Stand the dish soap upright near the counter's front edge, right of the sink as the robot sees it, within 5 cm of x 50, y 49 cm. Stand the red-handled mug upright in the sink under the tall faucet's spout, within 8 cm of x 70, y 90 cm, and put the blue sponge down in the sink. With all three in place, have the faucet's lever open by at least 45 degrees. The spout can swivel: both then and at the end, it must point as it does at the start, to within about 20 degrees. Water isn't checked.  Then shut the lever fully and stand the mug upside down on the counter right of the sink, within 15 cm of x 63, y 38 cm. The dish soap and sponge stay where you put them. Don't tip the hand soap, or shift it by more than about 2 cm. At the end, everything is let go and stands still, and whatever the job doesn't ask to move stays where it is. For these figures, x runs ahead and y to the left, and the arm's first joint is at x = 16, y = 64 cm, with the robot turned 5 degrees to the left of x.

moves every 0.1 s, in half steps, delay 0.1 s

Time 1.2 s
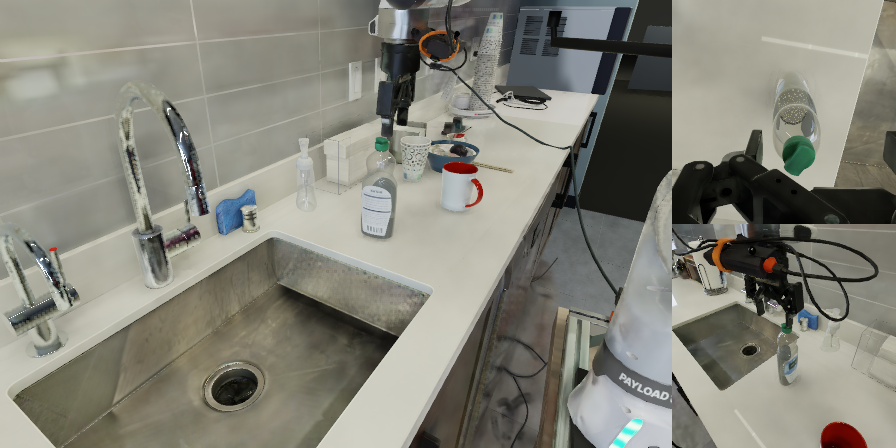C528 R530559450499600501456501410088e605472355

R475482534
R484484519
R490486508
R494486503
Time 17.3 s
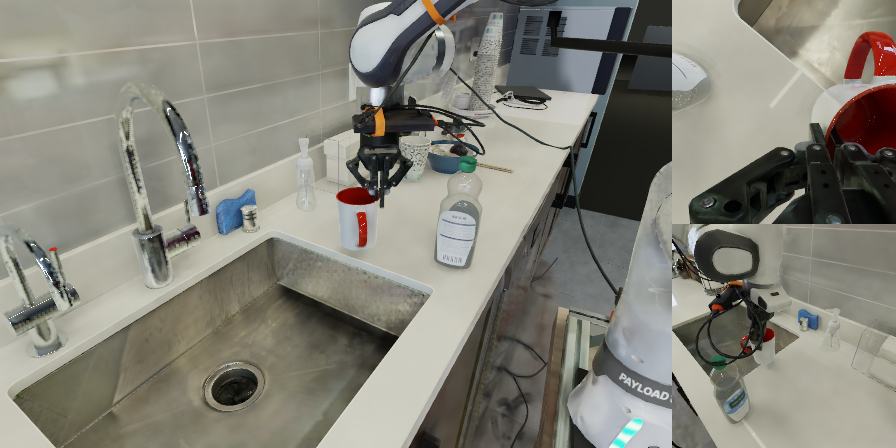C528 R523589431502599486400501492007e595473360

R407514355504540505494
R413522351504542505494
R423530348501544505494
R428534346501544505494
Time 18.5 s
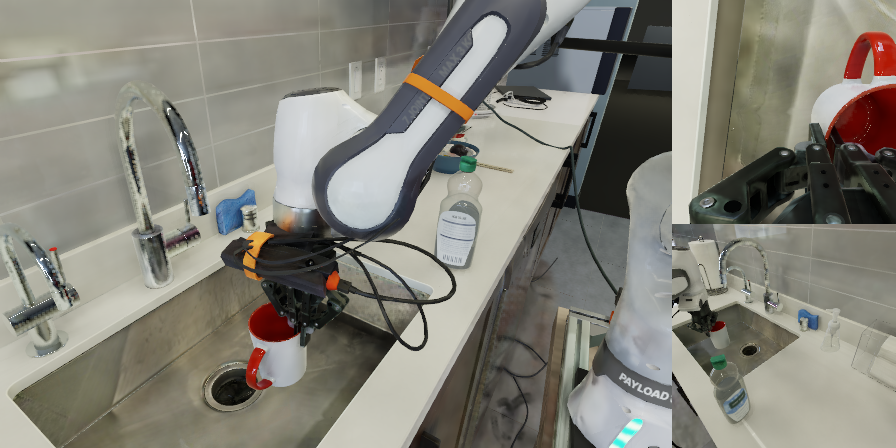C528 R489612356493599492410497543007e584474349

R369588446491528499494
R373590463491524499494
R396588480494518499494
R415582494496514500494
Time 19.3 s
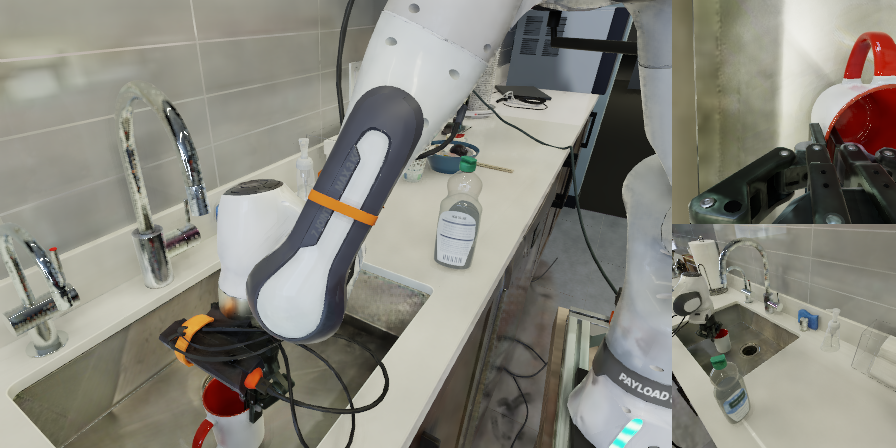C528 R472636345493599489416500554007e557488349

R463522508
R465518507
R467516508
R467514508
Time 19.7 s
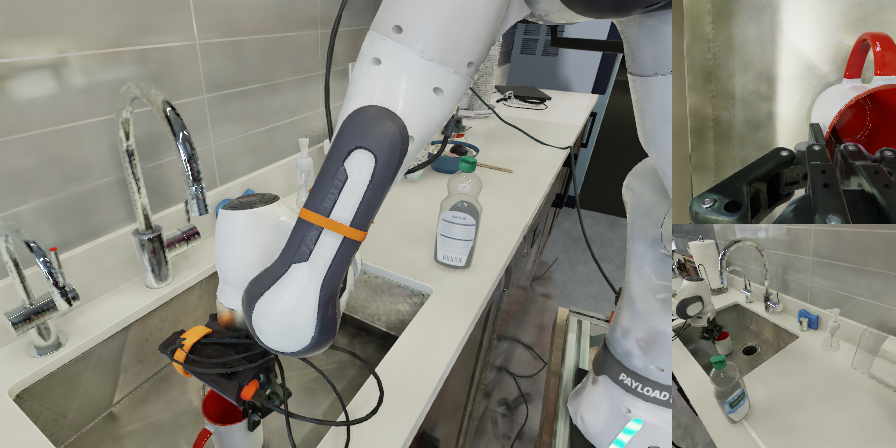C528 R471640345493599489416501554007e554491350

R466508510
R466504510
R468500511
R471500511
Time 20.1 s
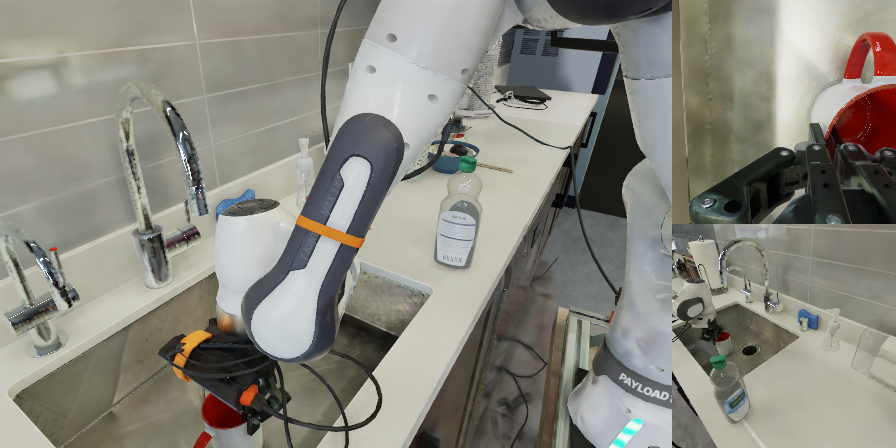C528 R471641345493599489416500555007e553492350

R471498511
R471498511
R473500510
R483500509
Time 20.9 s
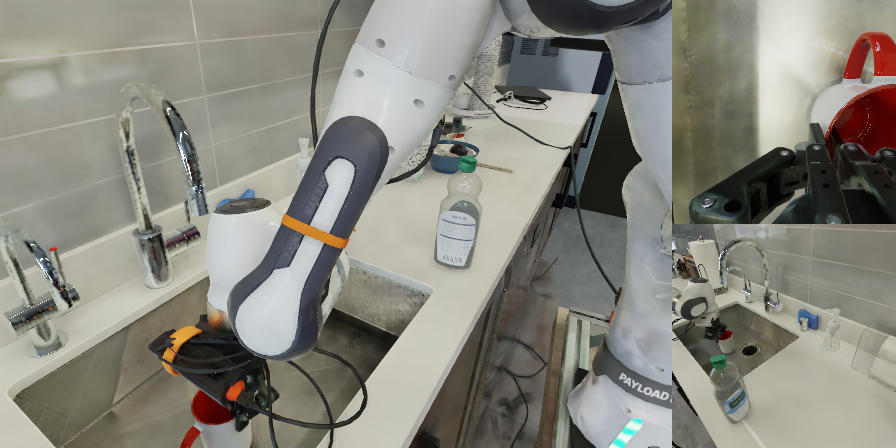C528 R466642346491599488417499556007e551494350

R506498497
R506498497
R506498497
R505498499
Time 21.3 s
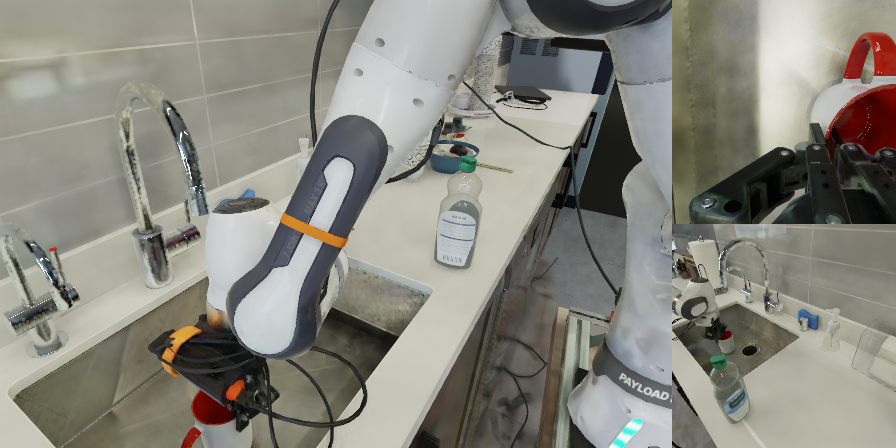C528 R466642346492599488417500556007e551494350

R505498499
R505496499500500500524
R505494499500500500524
R505494499500500500522
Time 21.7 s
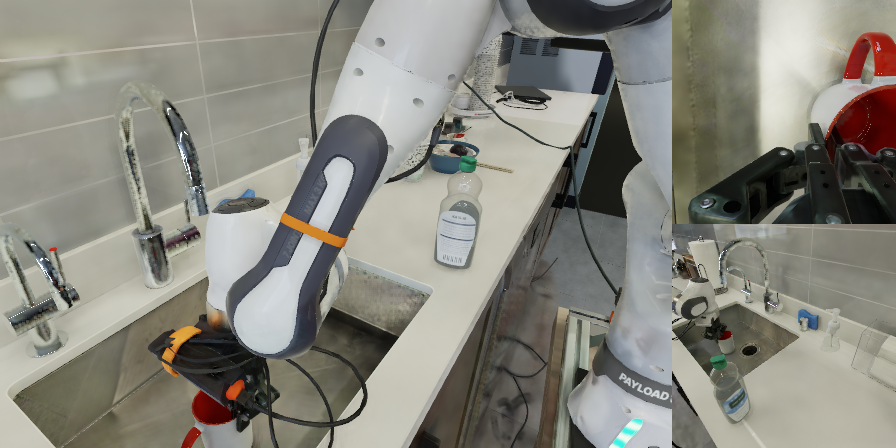C528 R466641346492599488417500556012e551493350

R507498500500500500514
R509488501501500498505
R510478499
R517444503502500501500
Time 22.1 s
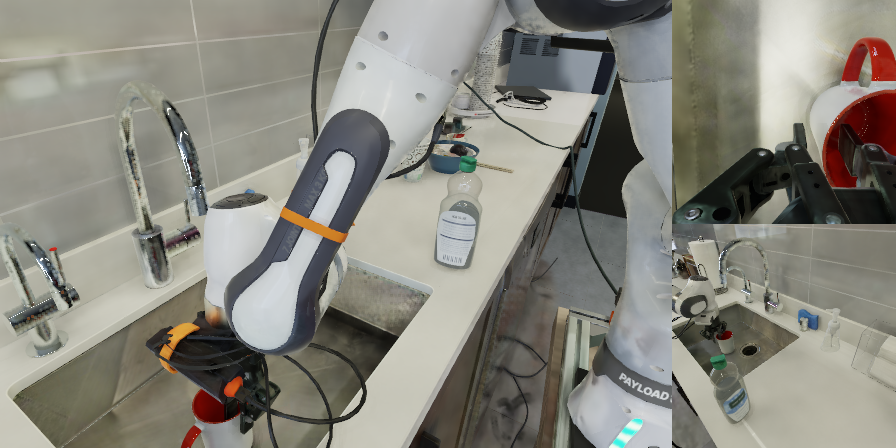C528 R466640346492599488417500555030e552492350

R524414507
R558400532505504508500
R589396555507506511500
R620396587512506514500
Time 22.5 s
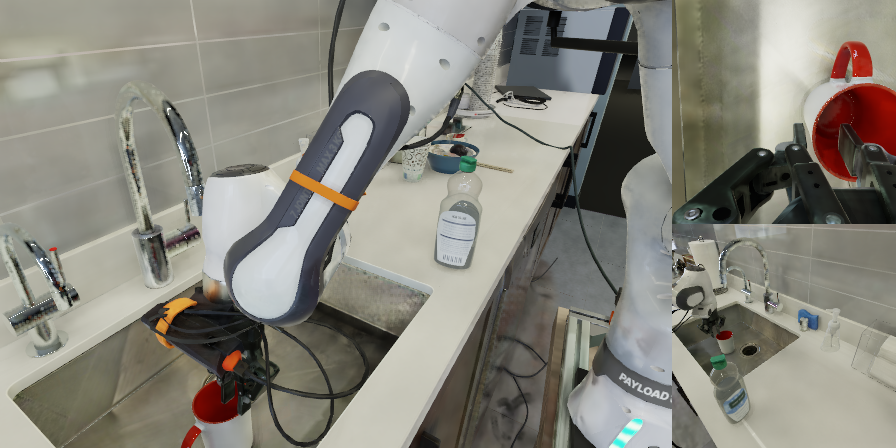C528 R467629348490599488417498556030e560486349

R636394608515506518500
R616394638520506521494
R590396658525504524494
R549406673529502522489
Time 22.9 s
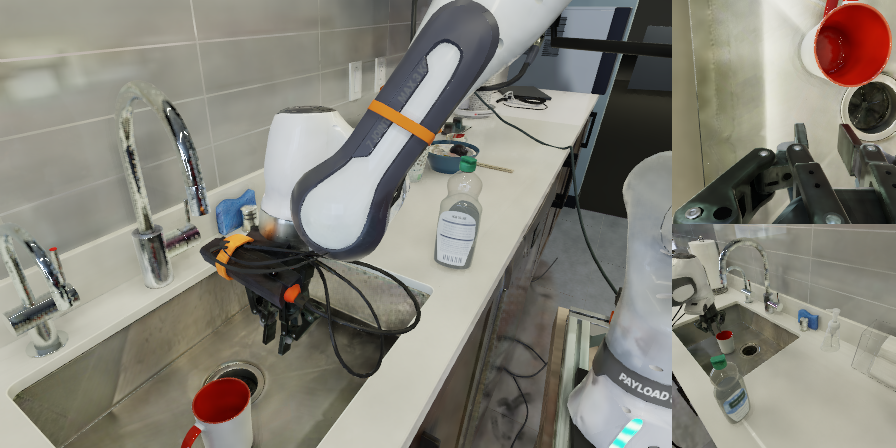C528 R481613364483598494419490558026e580476350

R513416679532500521493
R483428683534498518488
R464438683535496516493
R446448686533496515489
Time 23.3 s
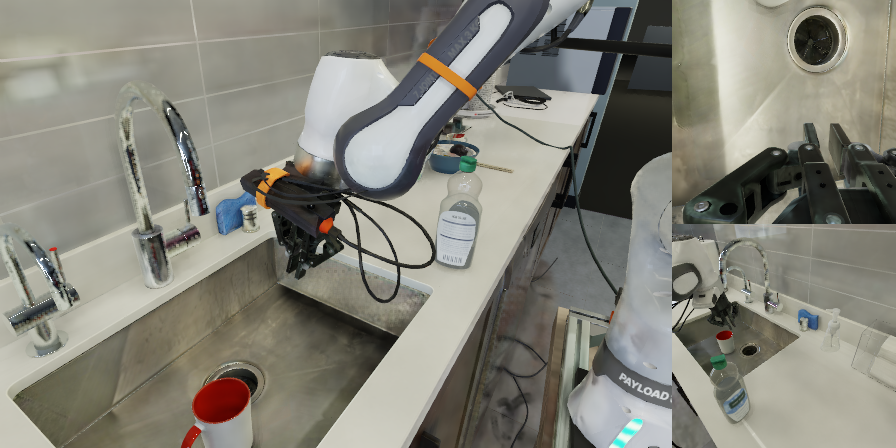C528 R485598390474596508422474556013e592472352

R434454691530496516494
R425470697527498514492
R420482703524498514500
R413498706521498515500
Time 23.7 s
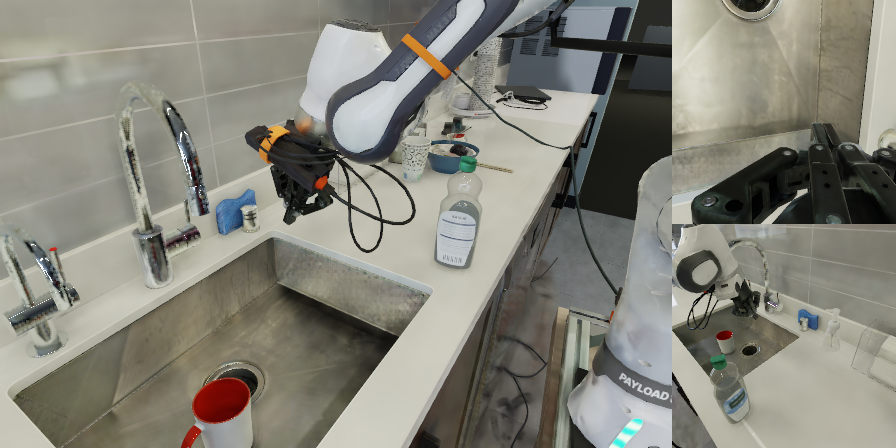C528 R479588417468592520424462552002e590474356

R409510706517498515500
R404522706514498515500
R401528707511498516500
R405536692510500515500
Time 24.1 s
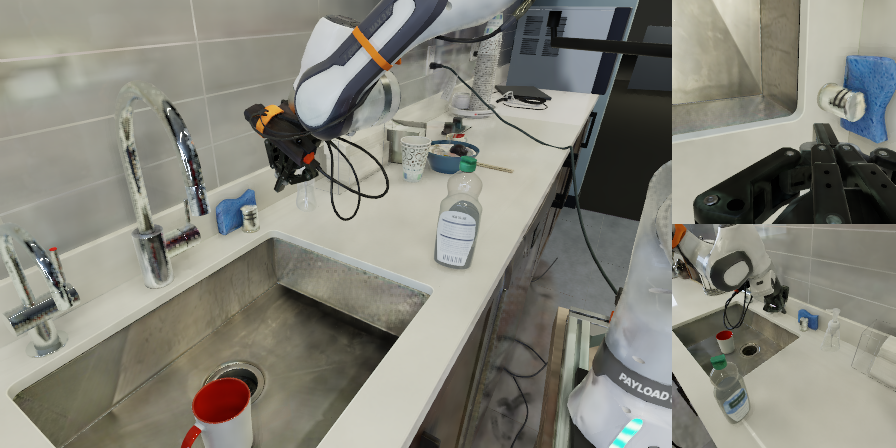C528 R471585445461589525426454549001e578479364

R410544679509500512500
R421552650507500509500
R429558625503500506500
R442554594
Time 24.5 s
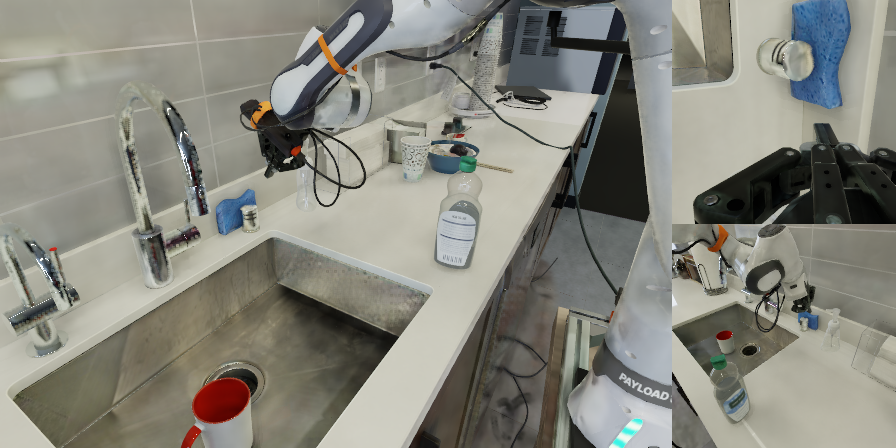C528 R462588468457586529429448548001e567488376

R454548570
R466536545
R476526530
R484520519
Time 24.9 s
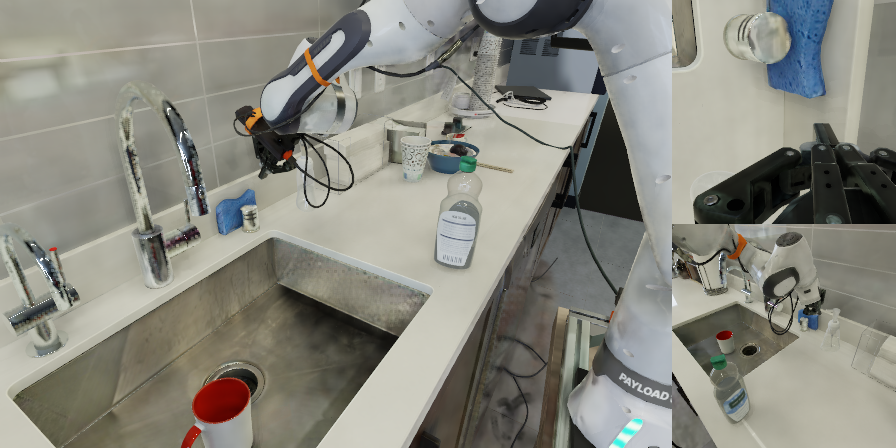C528 R457592477456585529429447547001e562496382

R489518514
R493520512
R495522513
R496522511
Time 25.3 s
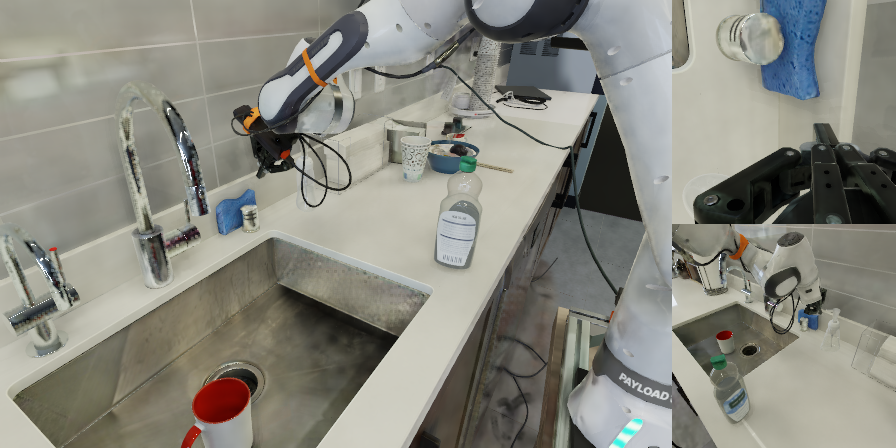C528 R456592477456585529429447547001e561497383

R497516510
R496506507
R496500502
R497494501
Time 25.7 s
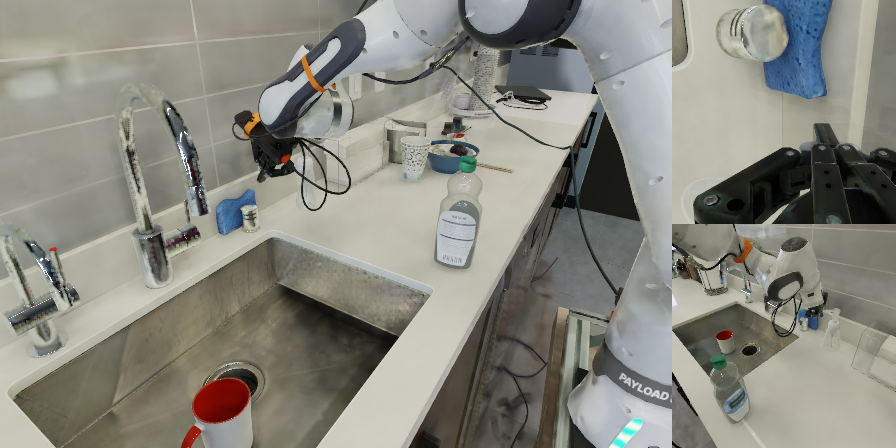C528 R455595479456585528429448548001e560499385

R499494497
R501496498
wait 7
R504500498
R504500498
R504500498
R504500498
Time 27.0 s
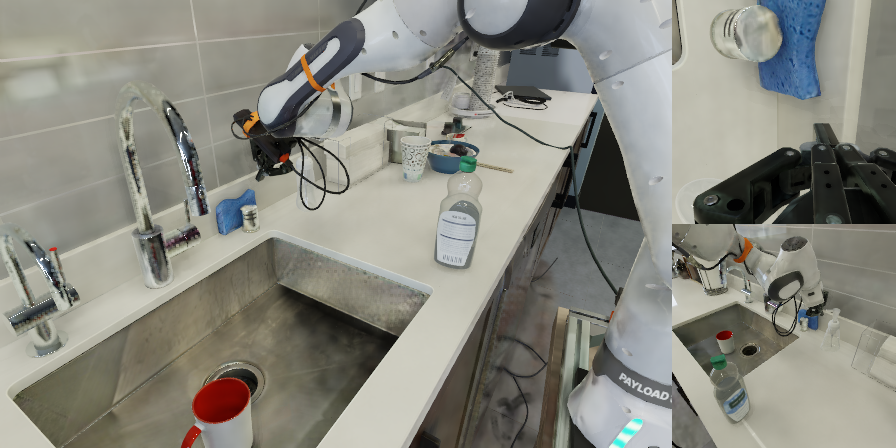C528 R455594479455585529430447548001e560499385

R505500496
R502514497
R499526497
R496548500
R489564503
R484566507
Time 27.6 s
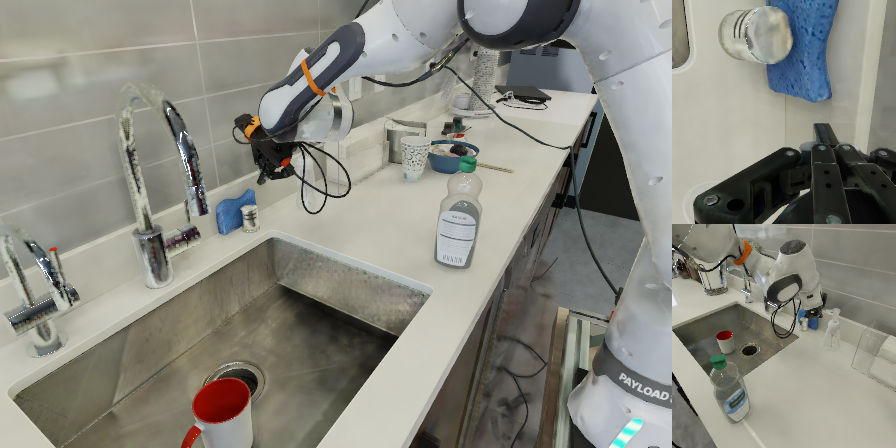C528 R455597478456585529429448548001e560499385

R483560509
R482540510
R484522511
R476508502
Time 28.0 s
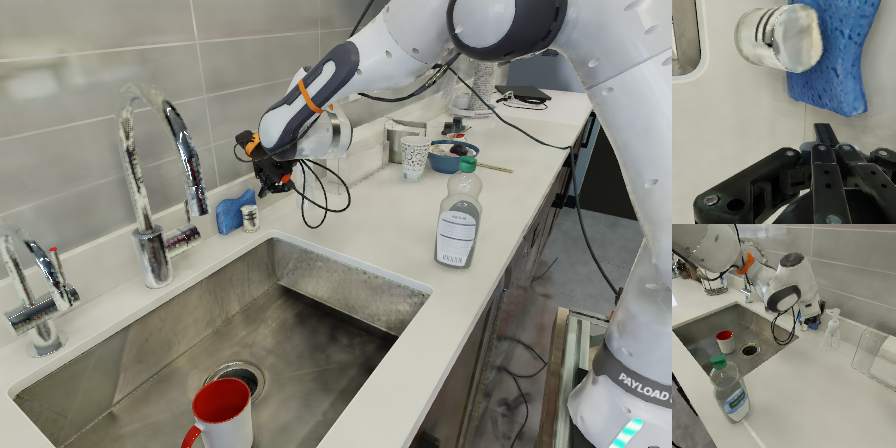C528 R455605478457585529429448548001e558502387

R468502491
R459500476
R452500463
R451498457497502501500
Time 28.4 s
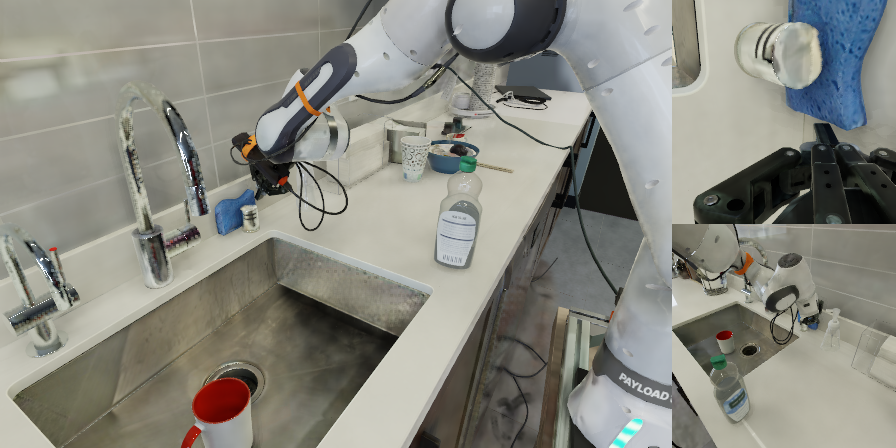C528 R453605475456585528428448546001e557503386

R454498456
R463498457497506498500
R470496457495508497500
R481500454493510496500
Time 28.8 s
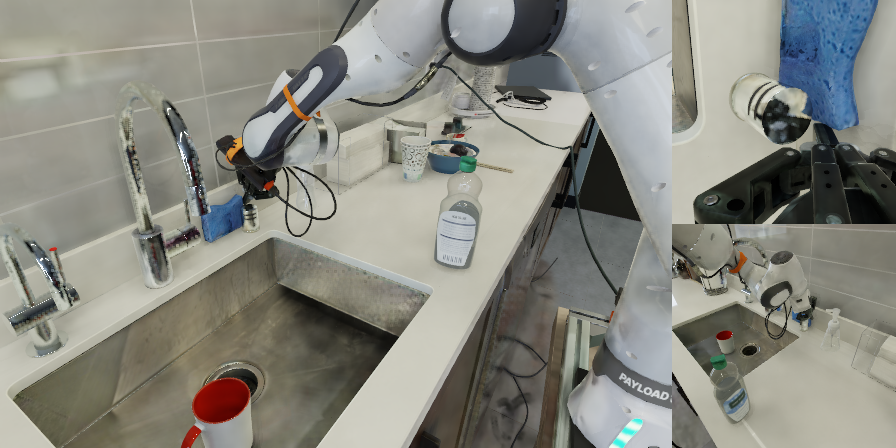C528 R447605468456585528429447546001e554502382

R489504447490510494500
R499504446488512493500
R508504447487512490500
R512506444486512489500
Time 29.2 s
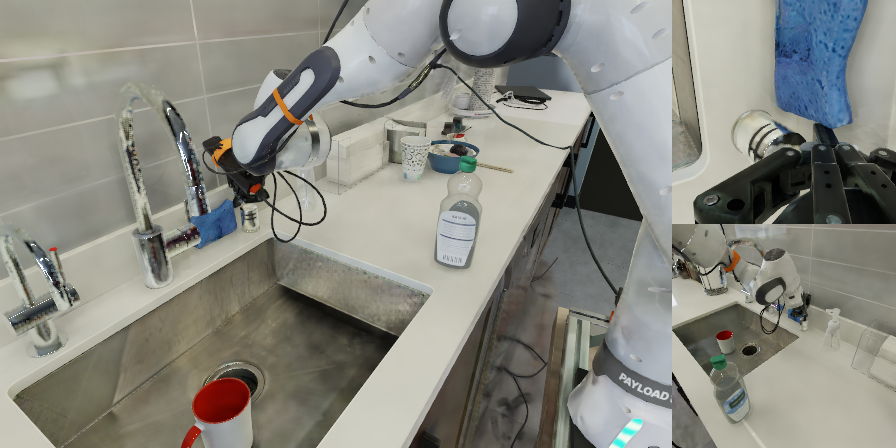C528 R443604461456585528430448550001e552502378

R513506443486512489500
R513504450487512490500
R512502456489510491500
R512502472491508492500
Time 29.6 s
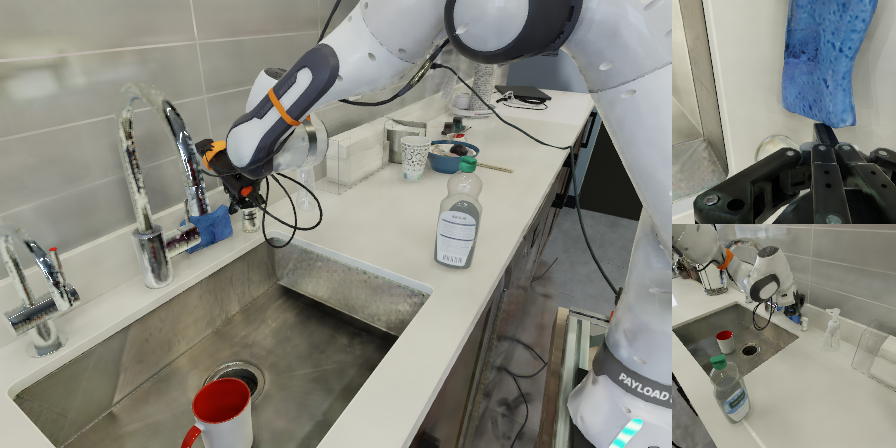C528 R443605453459588526431452555001e552500374

R512502484493506491500
R517500498495504492500
R520500505495504492500
R521498508494510490500
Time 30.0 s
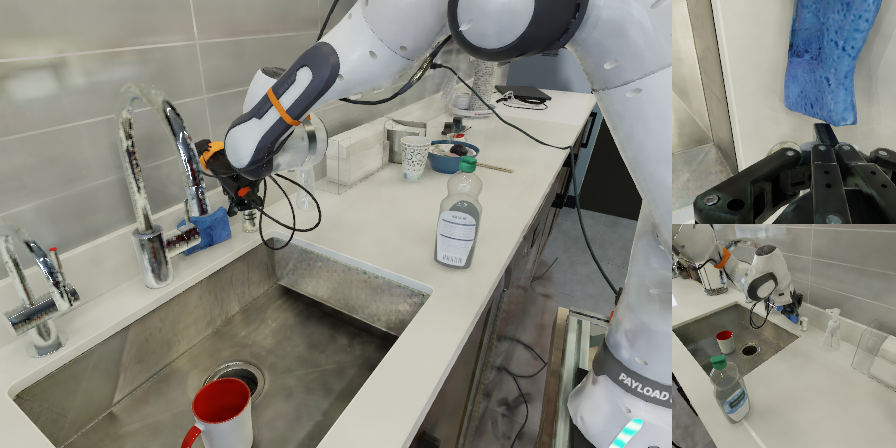C528 R443605451460588525432453556001e552499372

R521498508495514485500
R501502510494518483540
R477506515495520481540
R470506512495516485538
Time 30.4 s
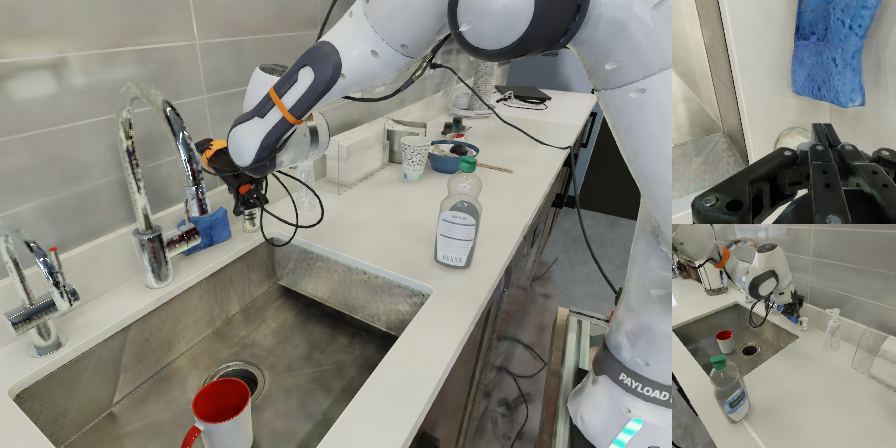C528 R446604452466591526433458561008e552499371

R470510515497510489530
R479514516500506493521
R485514517500506493513
R489512514500506493500
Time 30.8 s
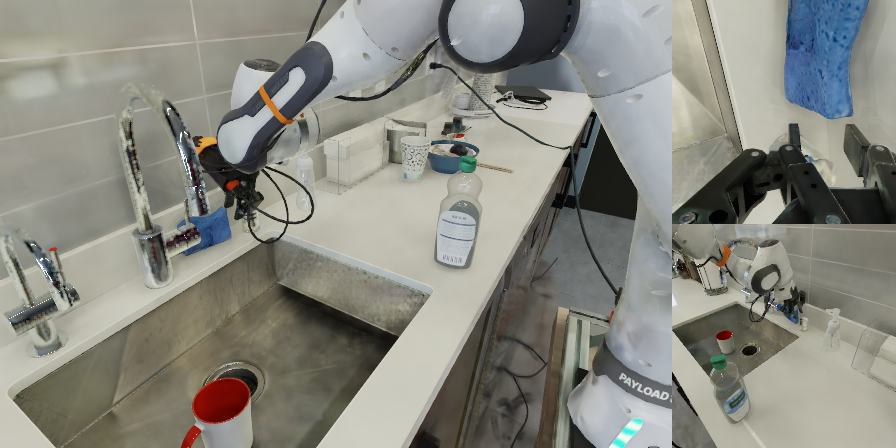C528 R444604452469592525434460564040e549501371

R490508513500504493500
R487504511
R486500508
R488496505
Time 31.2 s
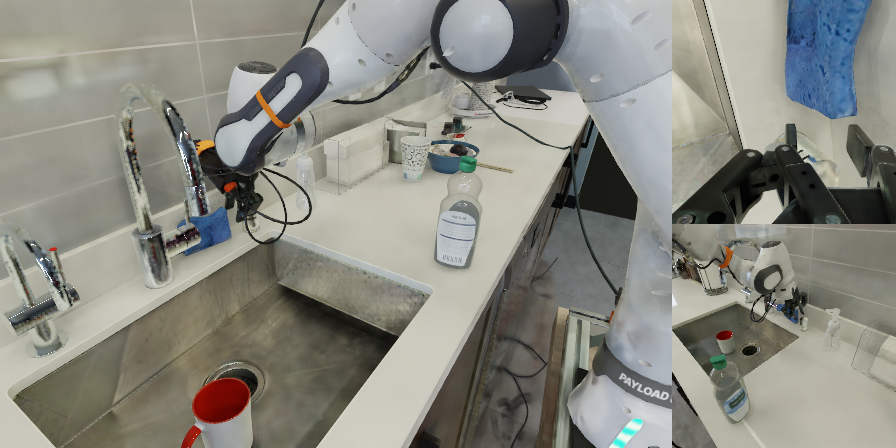C528 R444606454473593525434463565042e548502371

R495496501
R498496499
R503496499
R504498498
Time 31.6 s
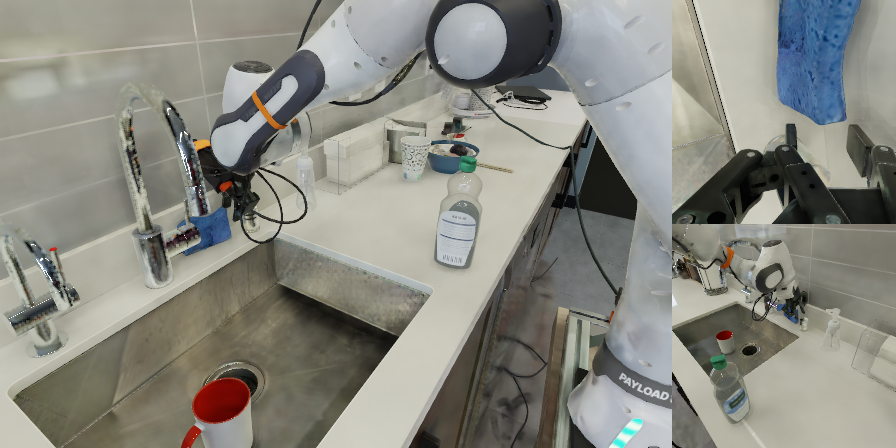C528 R442606454473593526434463565042e547504371

R504498498
R504500498
R504500498
R504500498
R504500498
R504500498
R504500498
R504500498
R504500498
R504500498
R504498498
R504498498
R504498498
R501498498
R501496498
R501496498
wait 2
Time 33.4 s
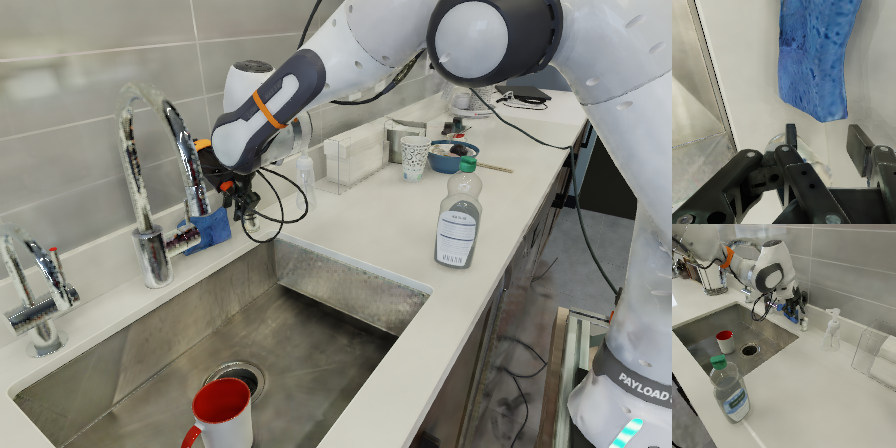C528 R442606454473593526434463565042e547504371

hold
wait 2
R491502492500502500500
R483502485500504500500
R476502474
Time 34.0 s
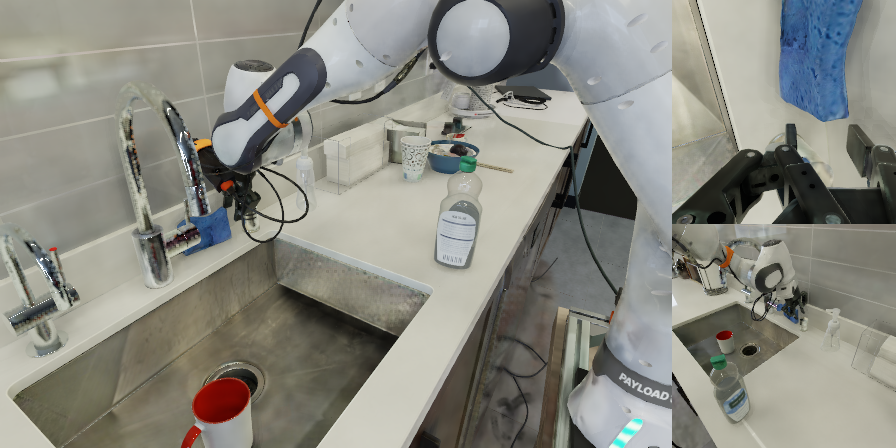C528 R442605454473593526434463565042e547503371

R472502469
R474502473
R478502478
R486504492503506499500
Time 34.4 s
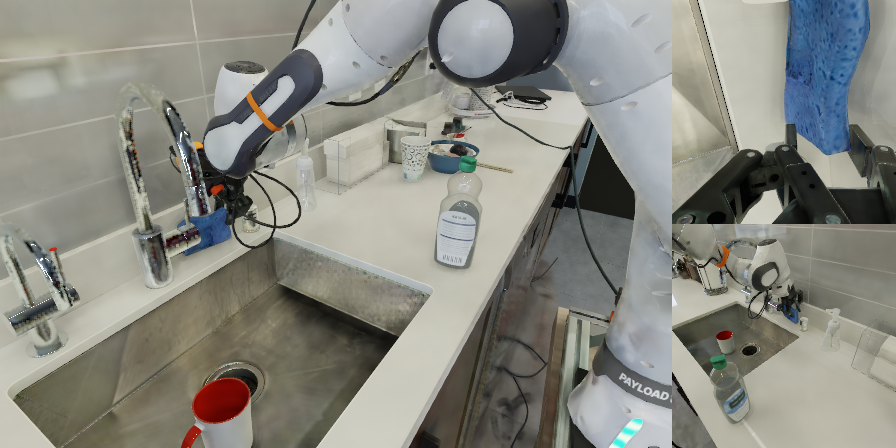C528 R439605448472593525434463565042e547503369

R492504502503506499500
R499504506501506498460
R503506506501506498460
R507506509501506498461
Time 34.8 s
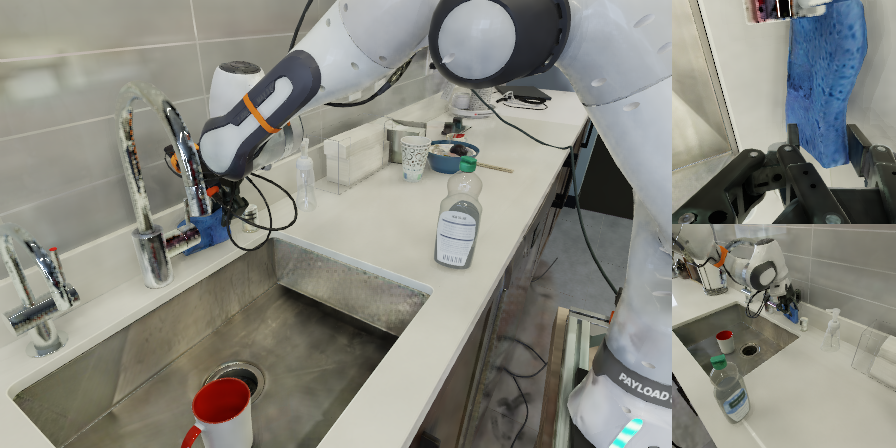C528 R438605446472593525434463565035e546503368

R509506508501506498471
R508504507500504500479
R506504506500504500485
R506504506500504500486
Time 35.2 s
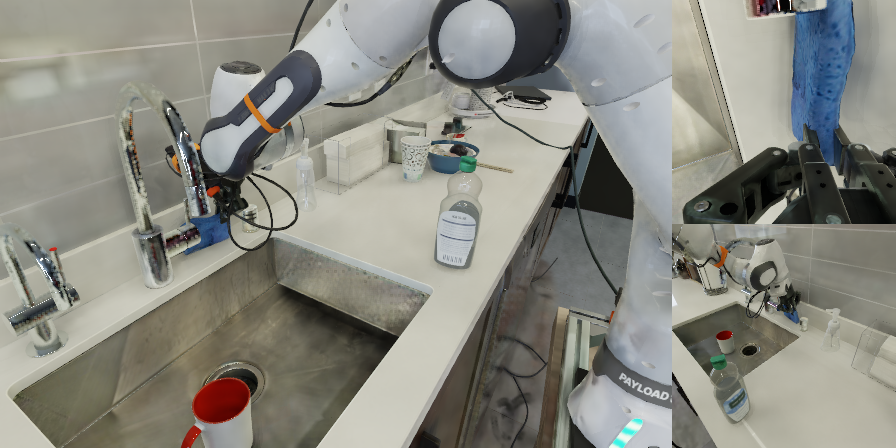C528 R438605447473593526434463565015e546503368

R506504506500504500486
R506504506
R504504505
R504504505
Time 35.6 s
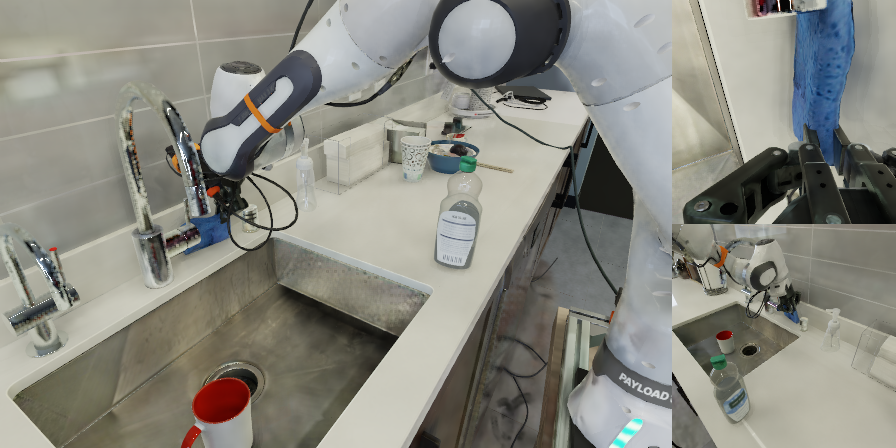C528 R438605447473593525434463566015e546503368

R503504506
R503504506
R503502506
R503502506
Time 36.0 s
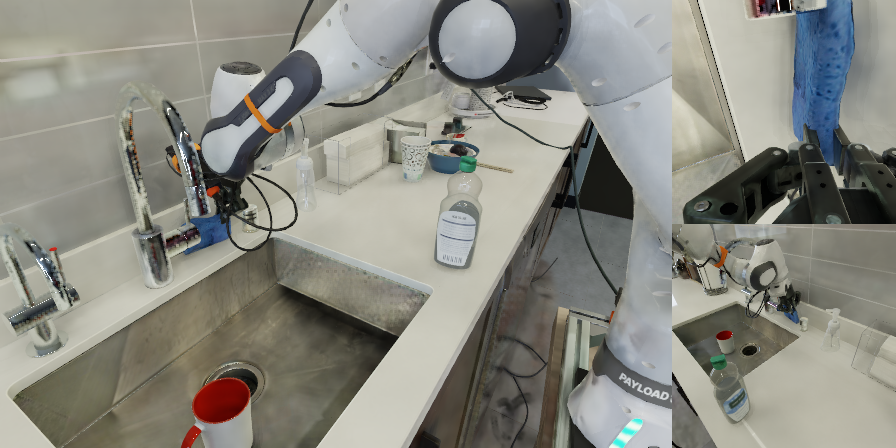C528 R438605447473593525435463566015e546503368

R503502506
R508494514
R516486521
R529474526
R541462529501498498490
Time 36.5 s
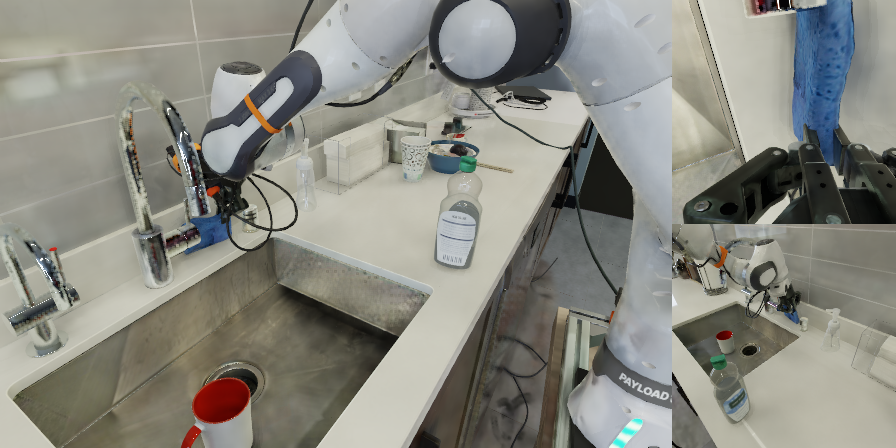C528 R439605448473593526436463567015e547503368

R555458498497494494490
R563458460493490489490
R580460415487486483490
R597462383483482478490
